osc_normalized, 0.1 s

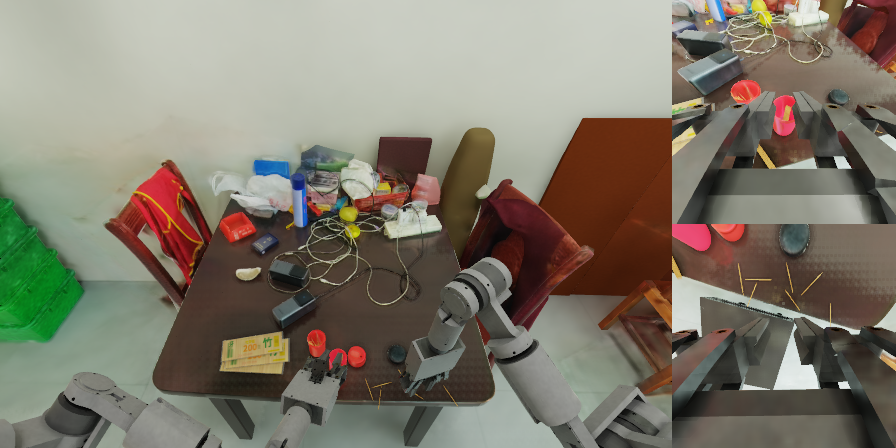R 386 -188 132, 0 1 -100, 28 -96 0, 27. L 460 10 119, 76 -26 -59, -28 -96 7, 19. Base. Camera 105 -1 900, 73 0 -68, -1 -100 0

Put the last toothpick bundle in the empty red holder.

[0.000, 0.000, 0.000, 0.000, 0.000, 0.000, 0.22, -0.018, 0.014, 0.016, -0.007, 0.092, 0.060, 0.44, 0.000, 0.000, 0.000]
